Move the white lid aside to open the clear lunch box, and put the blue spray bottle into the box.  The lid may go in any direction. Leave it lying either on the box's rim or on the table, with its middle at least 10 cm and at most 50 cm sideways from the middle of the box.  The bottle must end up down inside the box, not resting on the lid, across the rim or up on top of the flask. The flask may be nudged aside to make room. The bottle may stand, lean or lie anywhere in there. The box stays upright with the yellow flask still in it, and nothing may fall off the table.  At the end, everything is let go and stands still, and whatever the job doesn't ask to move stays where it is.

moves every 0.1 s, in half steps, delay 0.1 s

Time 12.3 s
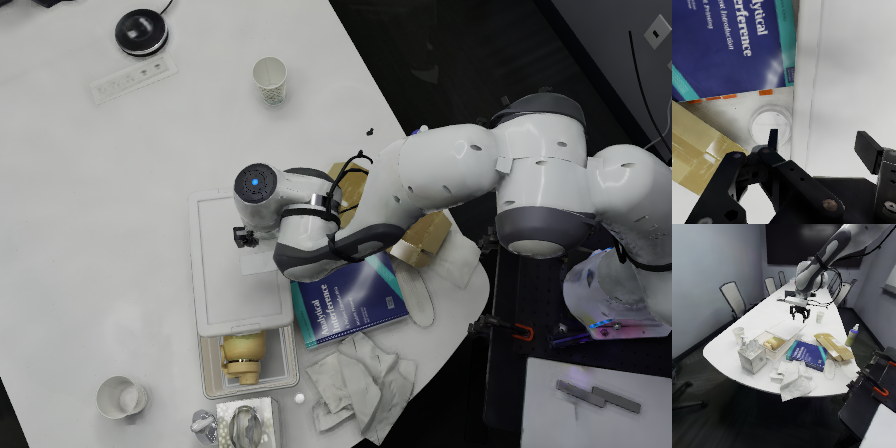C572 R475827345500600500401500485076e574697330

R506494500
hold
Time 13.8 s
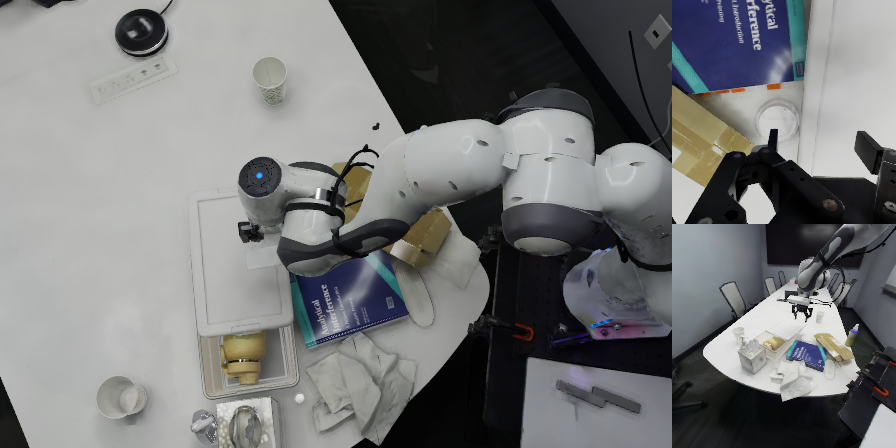C572 R478826349501600500401501483076e575695331

R611488647491482492500e549462567
R638480654490478490500e565452571
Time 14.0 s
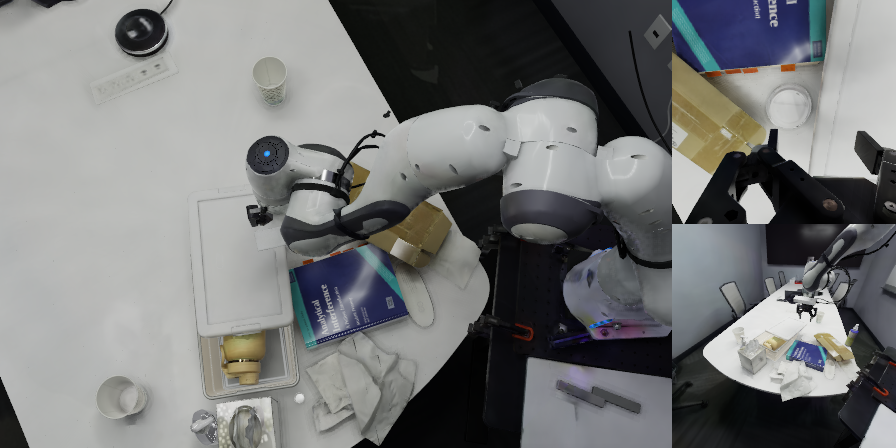C572 R483827360503600499402503479076e577694336

R659474652489476492500e577446570
R674470642487474493500e587440565
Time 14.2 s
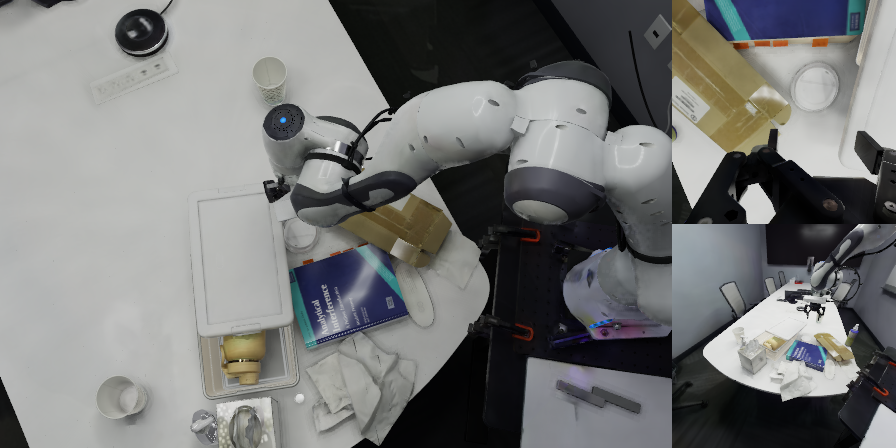C572 R493827374506600498403505474076e580692341

R687470626483474495500e593440560
R694470608482472496500e597440550
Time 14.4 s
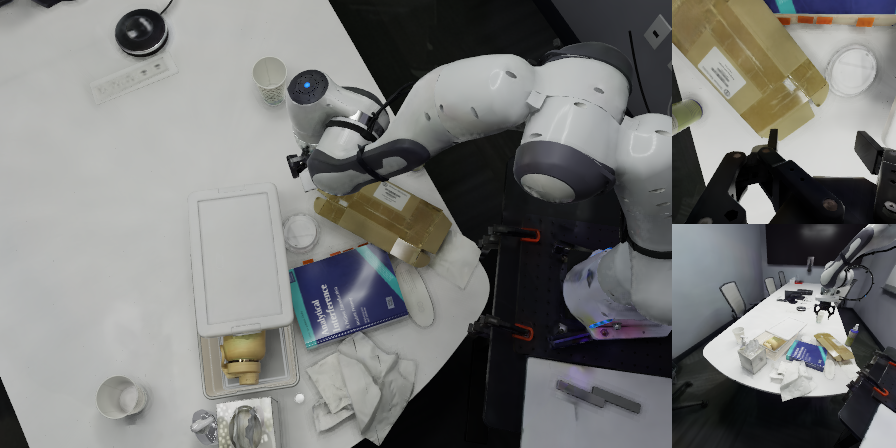C572 R505826387508600496405507468076e585690347

R692472589482472499500e597442541
R683472570483474500500e595446531
